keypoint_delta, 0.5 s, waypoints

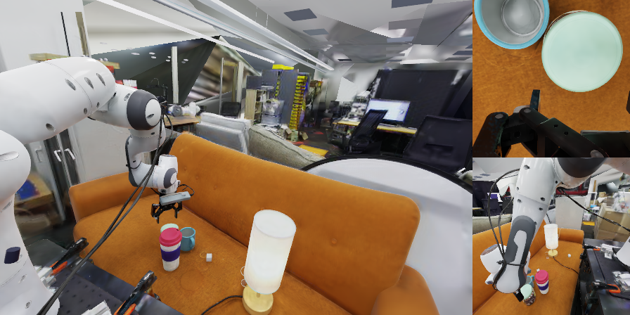R -308 660 822, -2 99 -10, -78 -8 -62, 87. Camera 799, 2 34 94, 100 -7 0

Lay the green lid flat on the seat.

R500539499502501500494497496
